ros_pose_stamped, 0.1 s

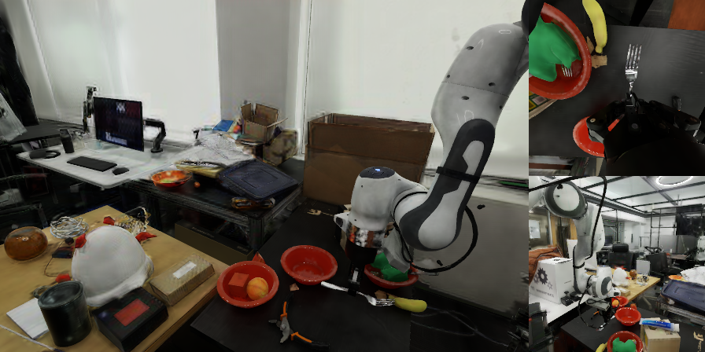R 519 40 64, 2 0 -100, -37 93 0, 8. Camera 273 594 611, 68 -63 -37, -67 -74 1
pose: {position: {x: 0.5188, y: 0.0396, z: 0.0638}, orientation: {x: -0.190, y: 0.982, z: 0.000, w: 0.011}}
gripper: {position: 0.0085}

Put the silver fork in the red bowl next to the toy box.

pose: {position: {x: 0.5112, y: 0.0371, z: 0.0773}, orientation: {x: -0.203, y: 0.979, z: 0.001, w: -0.001}}
gripper: {position: 0.0000}
